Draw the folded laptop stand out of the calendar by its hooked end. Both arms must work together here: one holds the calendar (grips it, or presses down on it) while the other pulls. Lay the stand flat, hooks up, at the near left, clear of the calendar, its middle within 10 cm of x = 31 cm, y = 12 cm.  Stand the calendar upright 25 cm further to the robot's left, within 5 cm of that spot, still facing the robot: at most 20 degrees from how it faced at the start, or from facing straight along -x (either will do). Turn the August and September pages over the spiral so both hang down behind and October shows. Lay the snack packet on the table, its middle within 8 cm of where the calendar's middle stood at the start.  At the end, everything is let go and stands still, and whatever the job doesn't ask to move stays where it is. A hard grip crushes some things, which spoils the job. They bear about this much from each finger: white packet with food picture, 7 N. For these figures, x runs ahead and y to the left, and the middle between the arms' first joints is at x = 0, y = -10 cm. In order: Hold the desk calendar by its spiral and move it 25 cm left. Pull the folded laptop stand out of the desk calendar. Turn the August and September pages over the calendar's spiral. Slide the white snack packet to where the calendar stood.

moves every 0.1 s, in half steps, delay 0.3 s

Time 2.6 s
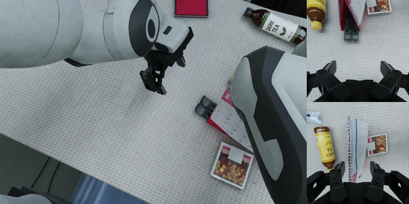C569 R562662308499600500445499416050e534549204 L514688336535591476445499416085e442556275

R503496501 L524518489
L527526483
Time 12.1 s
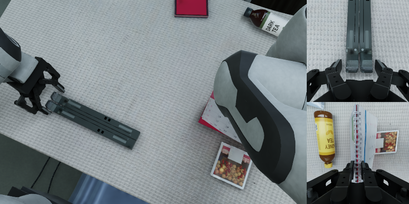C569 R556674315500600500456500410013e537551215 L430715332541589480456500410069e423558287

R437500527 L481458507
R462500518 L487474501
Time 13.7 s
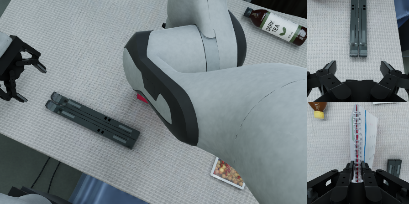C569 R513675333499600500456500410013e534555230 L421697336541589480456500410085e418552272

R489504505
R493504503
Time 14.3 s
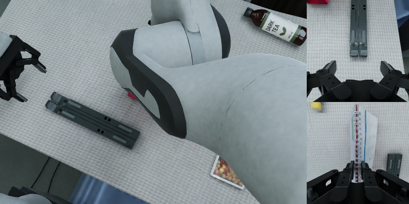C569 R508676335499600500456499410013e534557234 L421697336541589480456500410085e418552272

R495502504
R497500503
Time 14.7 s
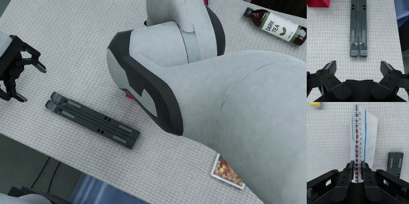C569 R506678336500600500456499410013e533558235 L421697336541589480456500410085e418552272

R497502503
R497502503
R497500503
R497500503
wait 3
R498498501500500500540
R498496501500500500540
R523496483502504510540
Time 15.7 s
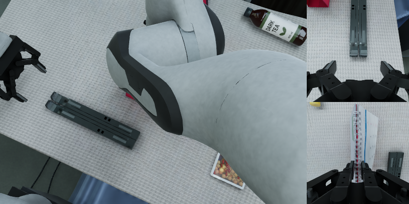C569 R506677336500600500456500410013e533558236 L421697336541589480456500410085e418552272

R553496462503508521540
R570496452505508524540
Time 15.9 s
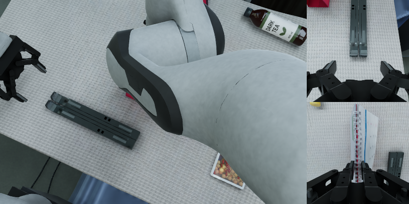C569 R506677337500600500456500410018e534558236 L421697336541589480456500410085e418552272

R560496452505508524540
R547496454505508524535
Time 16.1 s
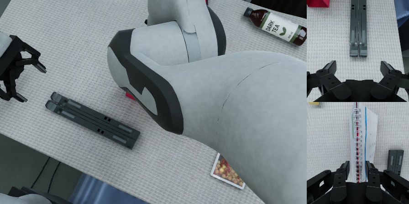C569 R508677335495600501454499411037e534557234 L421697336541589480456500410085e418552272

R554496455505508524526
R558496453505508524517
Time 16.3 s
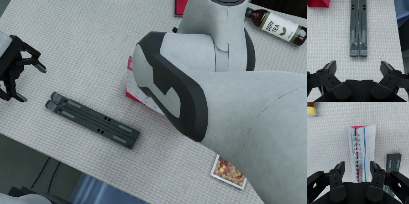C569 R515677331486599503451496413054e535555228 L421697336541589480456500410085e418552272

R551498454506508526508
R546498457505506524500
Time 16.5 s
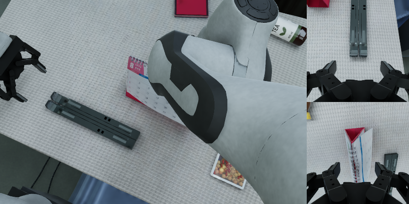C569 R520677327478597506448493415072e536553224 L421697336541589480456500410085e418552272

R534512455506508528500
R520526453507512534500
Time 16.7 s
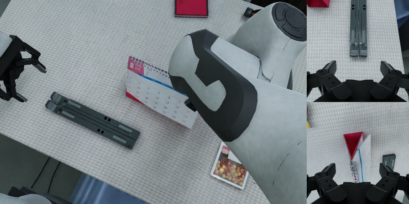C569 R526677323470595508446490417085e536552221 L421697336541589480456500410085e418552272

R504548452508512536500
R489554461509510533500
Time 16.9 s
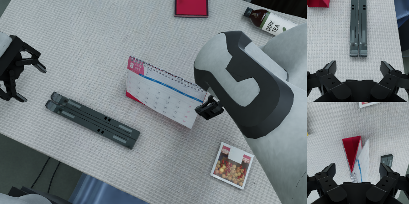C569 R531678319462592511444487418085e537552218 L421697336541589480456500410085e418552272

R480538481506506522500
R482538480507508521500
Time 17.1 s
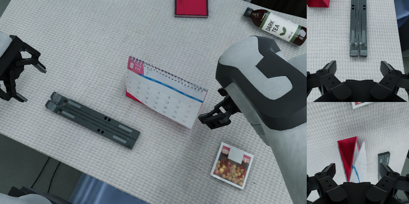C569 R533682314452586515442481421085e538552219 L421697336541589480456500410085e418552272

R484536479508508523500
R481546474507508525500
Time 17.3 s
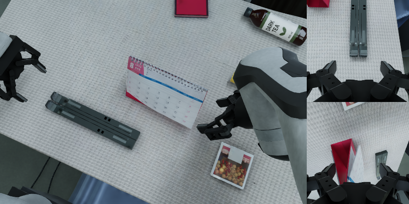C569 R531688311444580519441477422085e540553222 L421697336541589480456500410085e418552272

R491524486504504514500
R492508497505504511500
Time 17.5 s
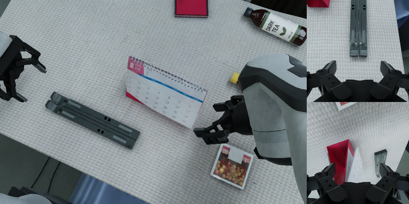C569 R529691309439576522441474424085e542554225 L421697336541589480456500410085e418552272

R489508494505504511500
R489520485505504511500
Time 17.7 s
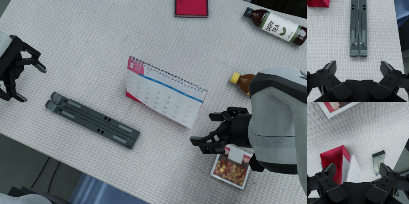C569 R528697306434571524441471425085e545555229 L421697336541589480456500410085e418552272

R495516489504504509500
R493506494504502509500
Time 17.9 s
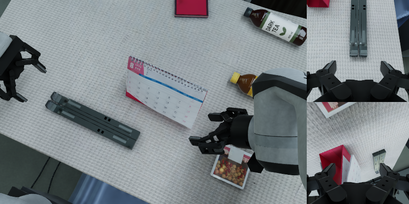C569 R527697306432569526440469426085e546556230 L421697336541589480456500410085e418552272

R493504494504502509500
R496508495503502507500
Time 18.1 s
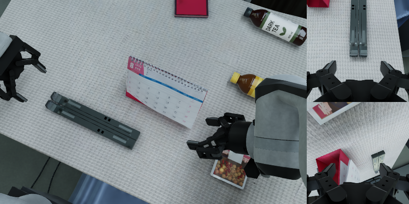C569 R526700305431566528440468427085e547557232 L421697336541589480456500410085e418552272

R497506495503502507500
R494506496503502507500
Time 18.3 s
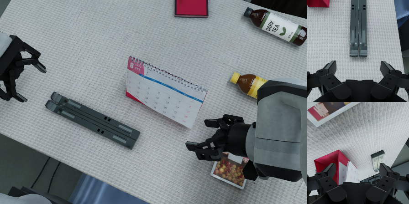C569 R525701304429564528441467427085e548558234 L421697336541589480456500410085e418552272

R497500499504502505500
hold
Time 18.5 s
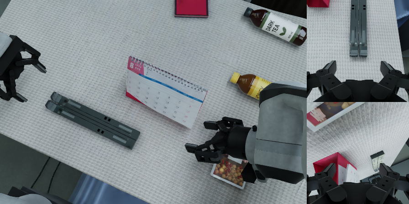C569 R525703303428563529441466427085e550559235 L421697336541589480456500410085e418552272

R501492502
R500492500
